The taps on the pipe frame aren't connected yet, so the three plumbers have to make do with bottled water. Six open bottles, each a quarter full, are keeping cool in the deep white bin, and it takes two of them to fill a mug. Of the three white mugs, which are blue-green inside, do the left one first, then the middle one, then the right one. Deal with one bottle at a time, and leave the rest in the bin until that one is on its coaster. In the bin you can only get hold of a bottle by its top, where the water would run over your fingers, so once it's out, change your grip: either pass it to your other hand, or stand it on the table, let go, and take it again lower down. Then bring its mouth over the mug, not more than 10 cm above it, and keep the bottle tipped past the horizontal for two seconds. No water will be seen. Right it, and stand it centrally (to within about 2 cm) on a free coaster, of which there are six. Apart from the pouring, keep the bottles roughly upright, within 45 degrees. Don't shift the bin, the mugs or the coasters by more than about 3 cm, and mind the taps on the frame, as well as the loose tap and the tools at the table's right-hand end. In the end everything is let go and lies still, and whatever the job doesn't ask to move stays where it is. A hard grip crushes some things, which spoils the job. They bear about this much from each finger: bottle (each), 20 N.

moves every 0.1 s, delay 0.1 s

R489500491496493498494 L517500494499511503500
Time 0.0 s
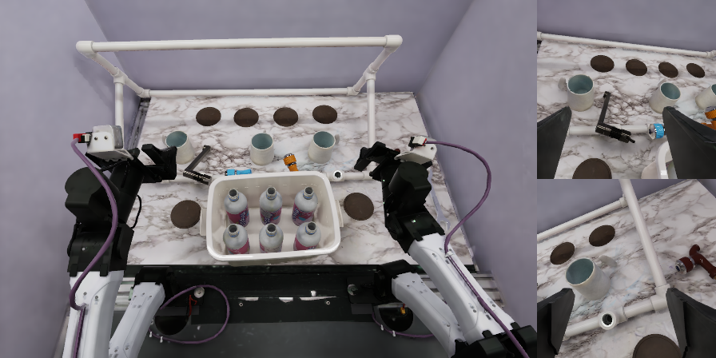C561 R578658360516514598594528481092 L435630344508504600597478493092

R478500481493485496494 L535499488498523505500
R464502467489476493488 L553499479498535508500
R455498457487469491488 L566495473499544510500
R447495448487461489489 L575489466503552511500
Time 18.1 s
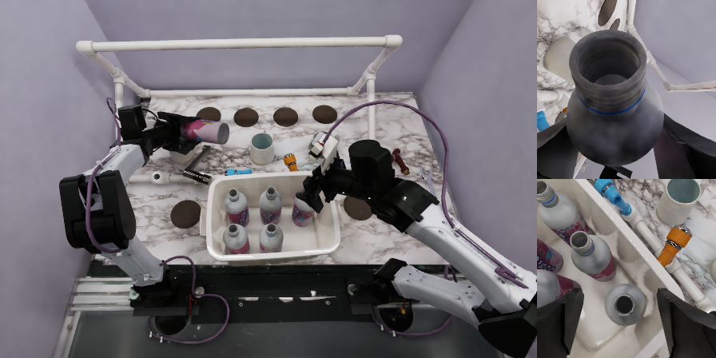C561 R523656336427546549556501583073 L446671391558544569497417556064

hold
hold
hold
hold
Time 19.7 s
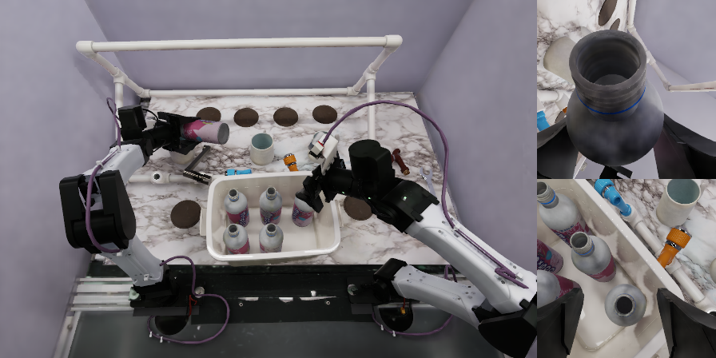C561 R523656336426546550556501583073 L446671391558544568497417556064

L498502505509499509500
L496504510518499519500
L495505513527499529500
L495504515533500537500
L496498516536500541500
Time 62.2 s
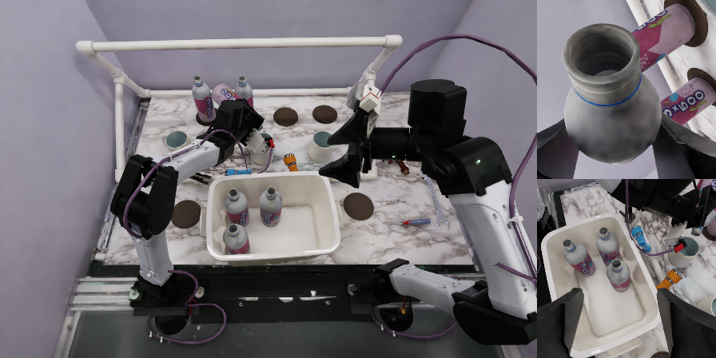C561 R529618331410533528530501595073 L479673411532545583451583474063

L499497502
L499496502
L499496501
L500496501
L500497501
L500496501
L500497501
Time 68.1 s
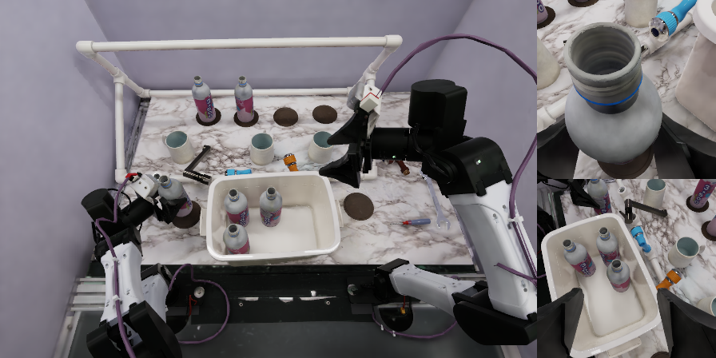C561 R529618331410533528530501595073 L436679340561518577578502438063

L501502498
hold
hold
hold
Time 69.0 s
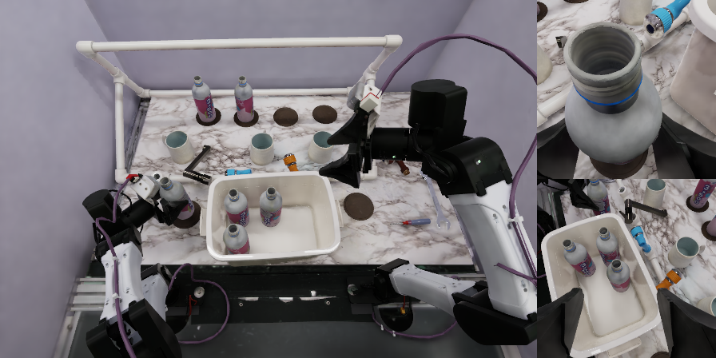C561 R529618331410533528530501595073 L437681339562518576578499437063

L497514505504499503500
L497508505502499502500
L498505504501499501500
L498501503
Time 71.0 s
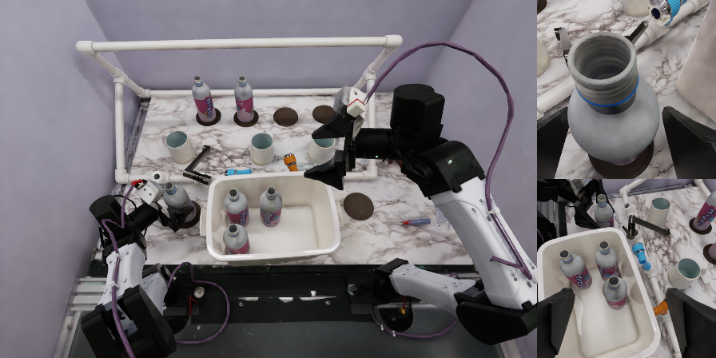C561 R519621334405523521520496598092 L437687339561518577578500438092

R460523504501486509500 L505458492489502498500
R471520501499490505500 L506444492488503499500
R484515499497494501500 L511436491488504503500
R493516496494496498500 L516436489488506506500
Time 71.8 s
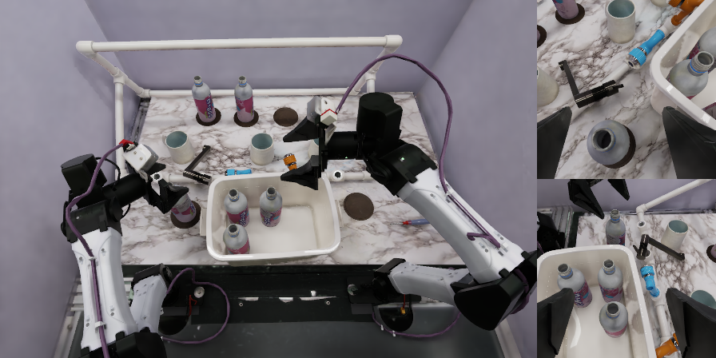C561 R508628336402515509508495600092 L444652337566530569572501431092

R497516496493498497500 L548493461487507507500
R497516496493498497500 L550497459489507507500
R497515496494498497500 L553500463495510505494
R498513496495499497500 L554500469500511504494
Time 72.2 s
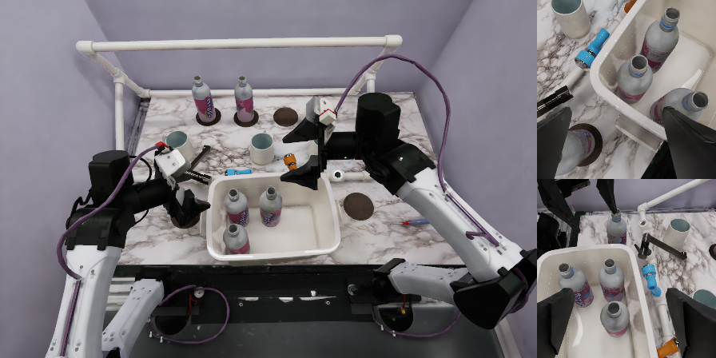C561 R508629336402516508507497600092 L462650325574542553559498419091

R499508496497499498500 L550505477503512502488
R500503497 L547510482505512501488
L532512484503511501490
L521509483501511501500
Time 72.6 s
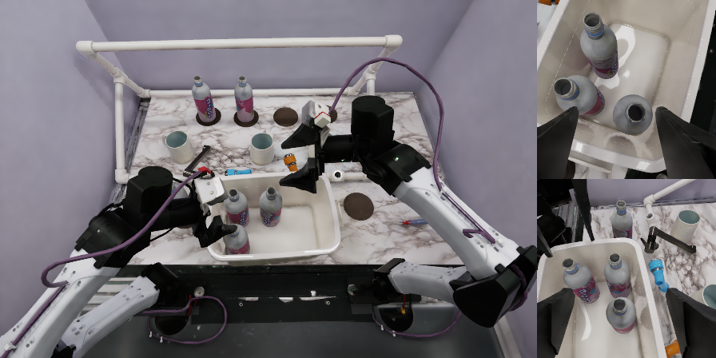C561 R507632335402519506506501600092 L479654312582546534539499408077

R500498500 L511503491501506500500
R500498500 L506501497501503500500
R500498500 L504500500
R500498500 L503498502
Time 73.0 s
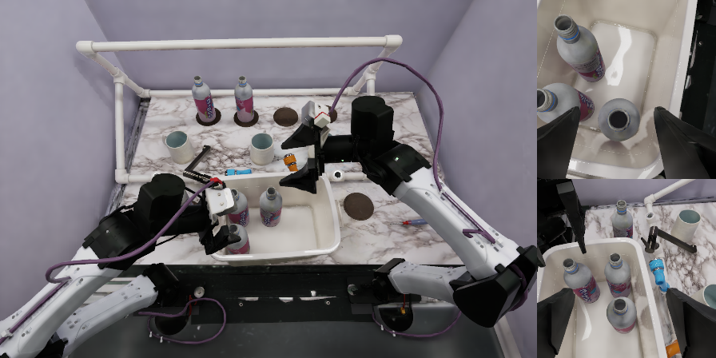C561 R507632335402519506506501600092 L482656308584547528532499405075

R501498500 L502498503
R501498501 L502498502
R501498500 L502498502
R500498500 L502498502
R501498500 L502498501
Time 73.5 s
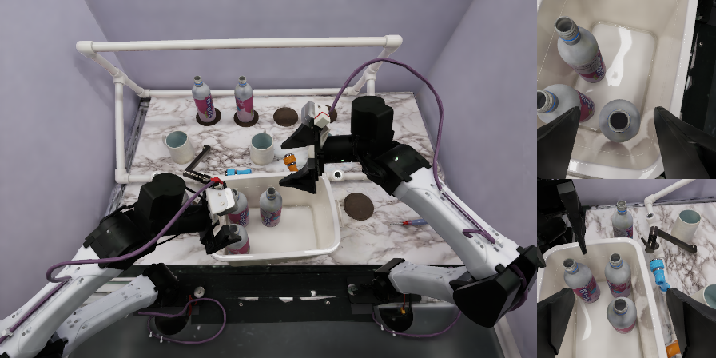C561 R507632335402519506506501600092 L483656308584546528532500405075

R500498501
R500498500
hold
hold
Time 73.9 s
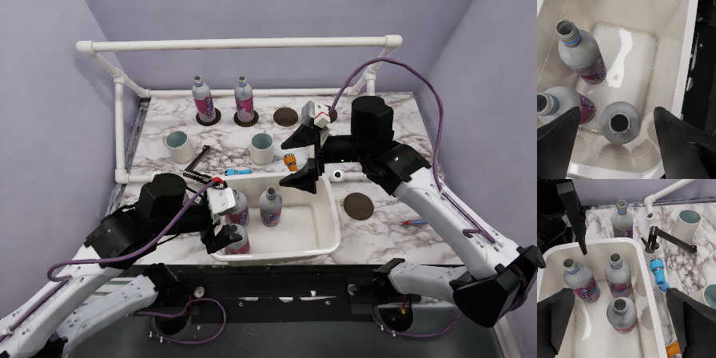C561 R507632335402519506506501600092 L483655309584546528532500405075

L501508502501500499494
L503517503503500498494
L503529503502500498488
L502532501502500498488
L501524500502500498488
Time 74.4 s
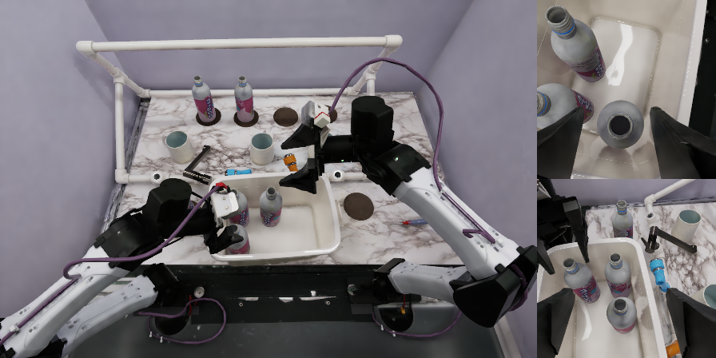C561 R507632335402519506506501600092 L484663309584547528532500405064

L499517498501500499488
L500506499501500499488
L500500499501500498490
L500498499501500498495
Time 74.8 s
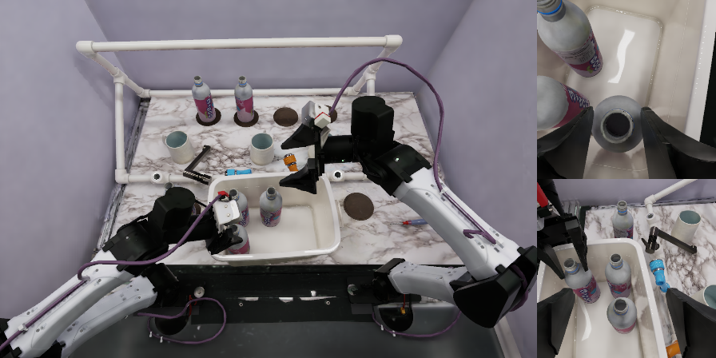C561 R507632335402519506506501600092 L483670309584547528532500405046

L500498499
hold
hold
hold
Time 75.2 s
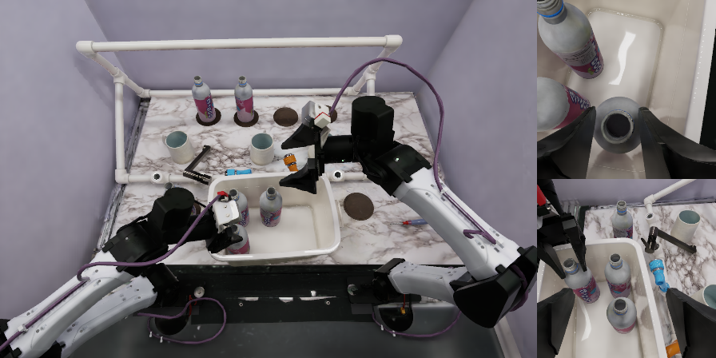C561 R507632335402519506506501600092 L484669309584546528532501405044

hold
hold
hold
hold
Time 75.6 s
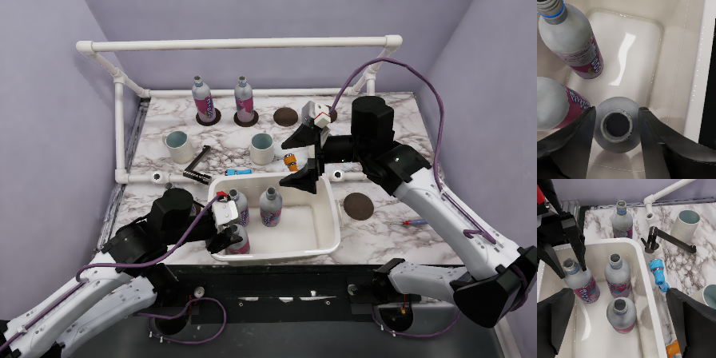C561 R507632335402519506506501600092 L483669309584546529532500405044

L500500500500500500494
L500500500500500500494
L500500500500500500488
L500500500500500500488
L500500500500500500488
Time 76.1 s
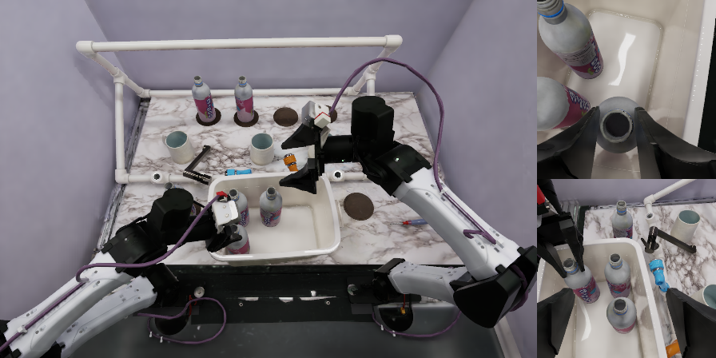C561 R507632335402519506506501600092 L483669309584546529532500405034

L500500500500500500488
L500500500500500500488
L500500500500500500488
L500500500500500500494
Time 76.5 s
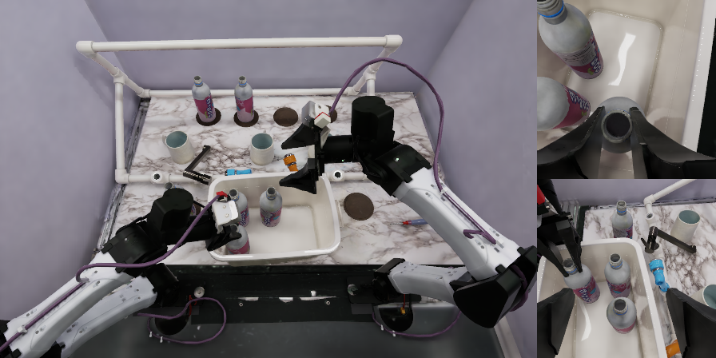C561 R507632335402519506506501600092 L483669309584546529532500405026

L500500500500500500494
R500499501 L500485498499501501494
L500469496498502501504
L499449493496503502500
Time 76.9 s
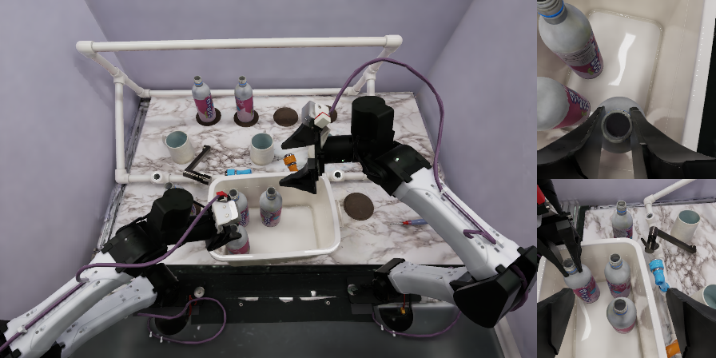C561 R507632335402519506506501600092 L483669308584546528532500405026

L498432490496504502500
L497422488496506502500
L494421485494506503500
L495423490495506503500
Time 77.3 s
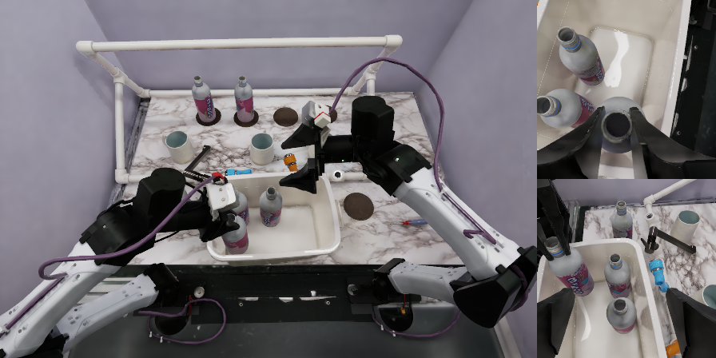C561 R507632335402519506506501600092 L484648308584547526530499405026

L497426495496506503500
L505437511498506503500
L513445523499506503500
L521455539502505501500
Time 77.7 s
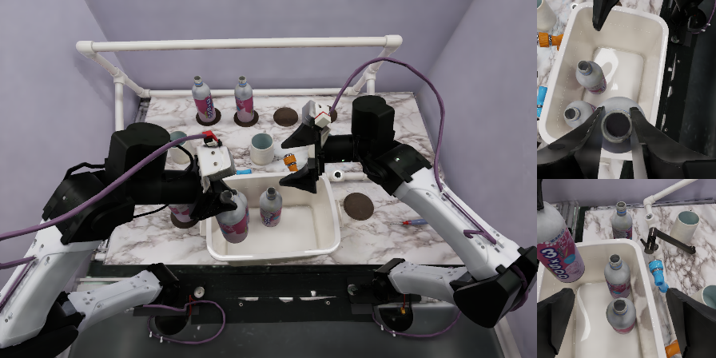C561 R507632335402518506506501600092 L486621312585547524528498404026

L526460549505505500500
L530467553508503496500
L533467552511502493500
L526485536506502496500
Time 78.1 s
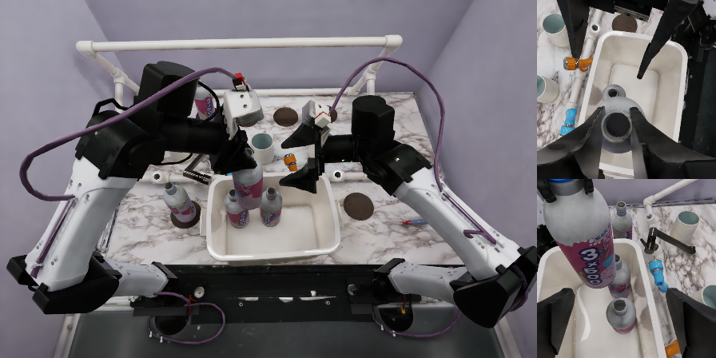C561 R507632335402518506506501600092 L496615329584548524528499404026

L521499527501502499500
L511503514
L505499505
L501491499503502498500
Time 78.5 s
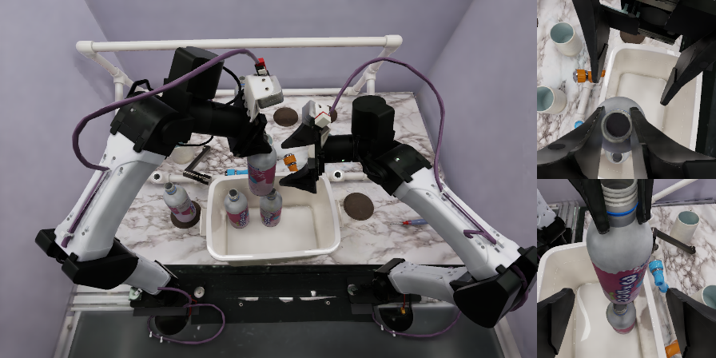C561 R507632335402518506506501600092 L502617337584550523528498404026

L499487497504502497500
L499488498504501497500
L499487498504501497500
L499488497503502497500
L499488497503501497500
L499490497503501498500
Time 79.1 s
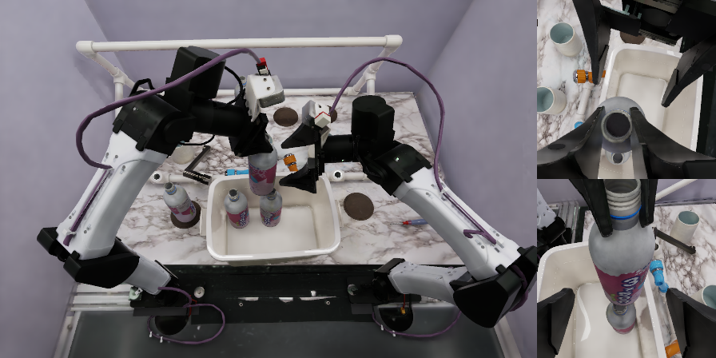C561 R507632335402519506506501600092 L502617338584549523527498404026

L499493498
L499496499
L499498499
hold
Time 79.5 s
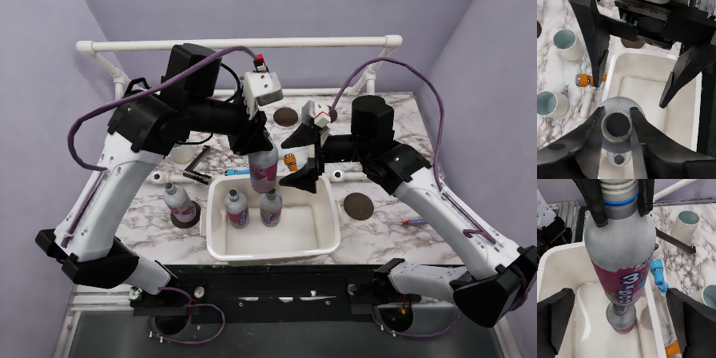C561 R507632335402519506506501600092 L502614337585547523527500404026

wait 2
L500502501
L500502501
L500502501
L500502501
L500502501
L500502501
R488495505501502501500 L500502500
R476490509503504502500 L500502501
R465488510503504503500 L500502501
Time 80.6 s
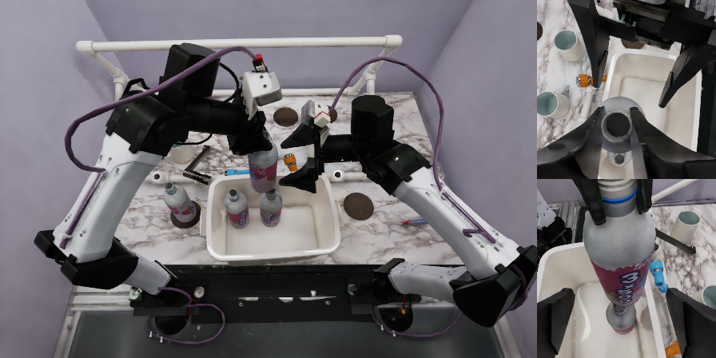C561 R506631335402518506506500600092 L502614337585547524527500404026

R460489508502504502500 L500502501
R469497505499503501494 L500502500
R477505503497502499494 L500502500
R489506502497503499493
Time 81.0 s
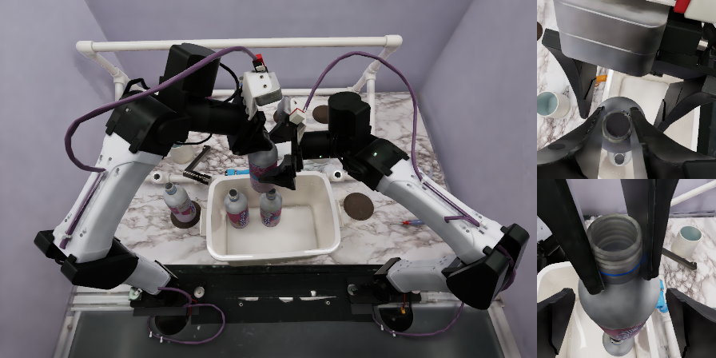C561 R495630336402517504504499600089 L502614337585547524527500404026

R495504502498503499500
R498500502499503500500
R499499502500503500500
R499498502500503500500
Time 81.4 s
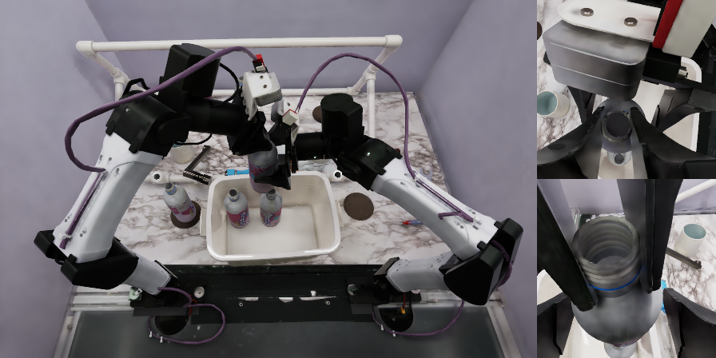C561 R493631336402518504504501600085 L502614337585547524527500404026

R499499502
R499498501
R499498501
hold
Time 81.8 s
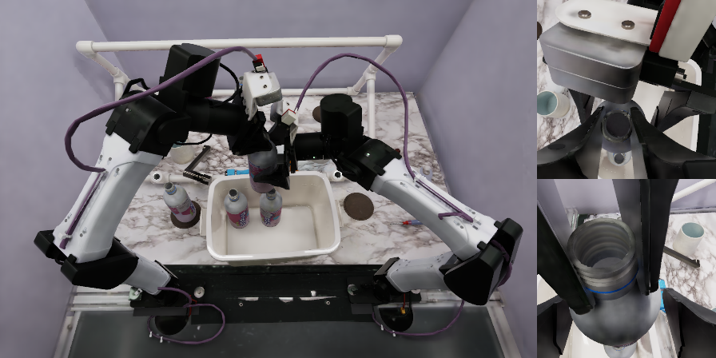C561 R493632336402519505506501600085 L502614337585547524527500404026

hold
hold
hold
hold
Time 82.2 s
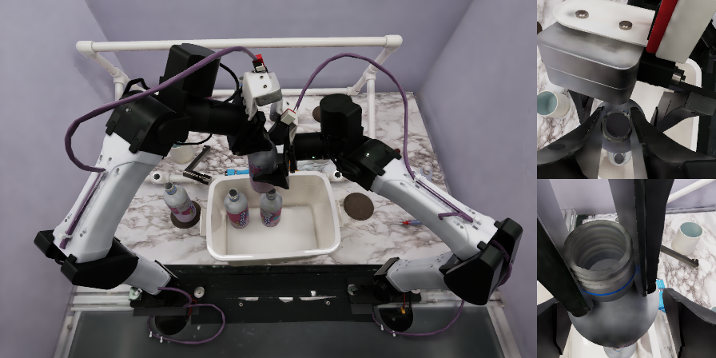C561 R493631337402519506507501600085 L502614337585547524527500404026

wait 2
R500499499500500500494
R500499499500500500494
R501499499500500500488
R501499500500500500488
R501500500500500500488
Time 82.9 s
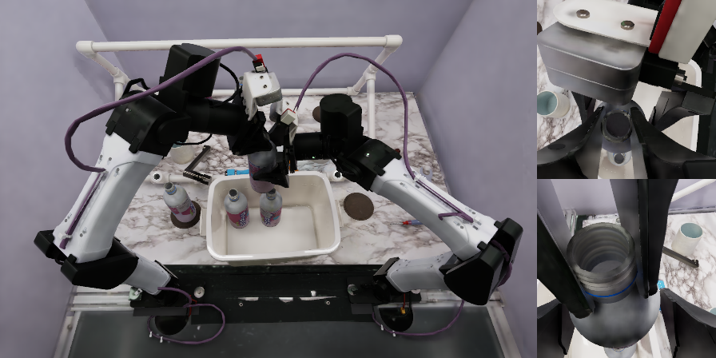C561 R493631336402519506506501600071 L502614337585547524527500404026

R501500500500500500488
R501500500500500500488
R501500500500500500488
R501500501500500500494
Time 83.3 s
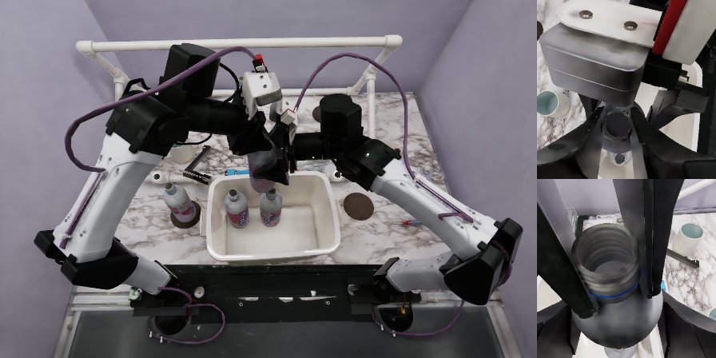C561 R493631336402518506506501600064 L502614337585547524527500404026

R501500501500500500494
R501500501500500500494
R501500500500500500504
L500501500499500500540
